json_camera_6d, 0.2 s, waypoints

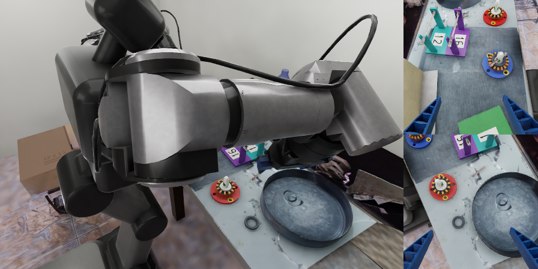R 194 84 587, -6 43 90, 99 -9 11, 101. L -63 -171 973, 47 88 0, -79 42 -44, 79. Camera 659, 0 -79 -62
{"right": {"position": [0.194, 0.084, 0.587], "rotation": [-0.130, -0.900, 0.416, 0.989, -0.091, 0.113], "gripper": 0.101}, "left": {"position": [-0.063, -0.171, 0.973], "rotation": [0.387, -0.209, -0.898, -0.792, 0.423, -0.440], "gripper": 0.079}}

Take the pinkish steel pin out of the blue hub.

{"right": {"position": [0.194, 0.084, 0.587], "rotation": [-0.131, -0.900, 0.416, 0.989, -0.092, 0.112], "gripper": 0.101}, "left": {"position": [-0.052, -0.131, 0.966], "rotation": [0.255, -0.046, -0.966, -0.914, 0.315, -0.257], "gripper": 0.064}}
